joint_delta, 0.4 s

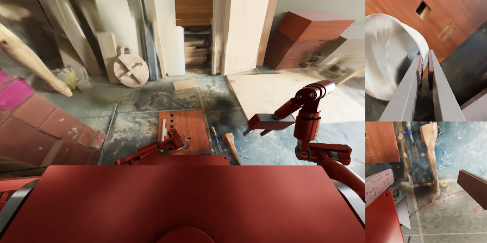R joints 140 -59 -101 -101 50 141 26, 372 -410 385, 0 1 -100, -1 -100 -1, 94. L joints -100 -113 150 -65 6 79 -20, 398 15 145, 15 -14 -98, -68 -73 0, 6. Torso joints 160. Base. Camera 115 2 928, 53 0 -85, 0 -100 0

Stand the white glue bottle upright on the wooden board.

L500499500523502477500495 B500500500
